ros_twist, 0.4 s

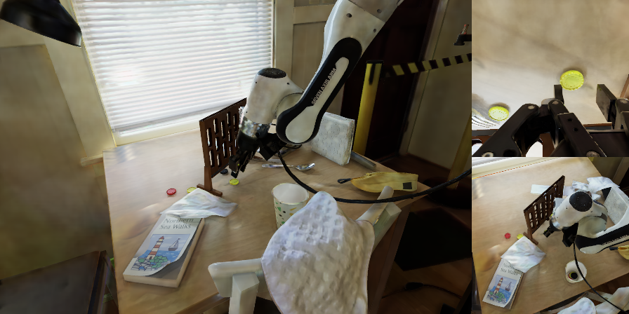R 703 222 53, 35 7 -93, -17 99 1, 40. Camera 169 731 501, 64 -60 -47, -71 -70 -6

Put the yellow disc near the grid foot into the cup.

twist: {linear: {x: 0.000, y: -0.001, z: 0.002}, angular: {x: 0.00, y: 0.00, z: 0.00}}
gripper: {position: 0.040}
